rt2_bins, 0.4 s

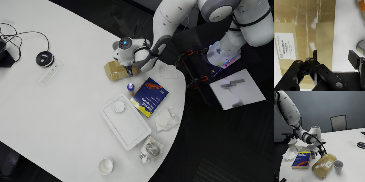R 578 -165 110, -1 0 -100, 10 100 0, 67. Camera 698 256 1096, -11 -26 -96, -92 39 0

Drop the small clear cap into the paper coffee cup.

0 110 159 139 129 125 137 107
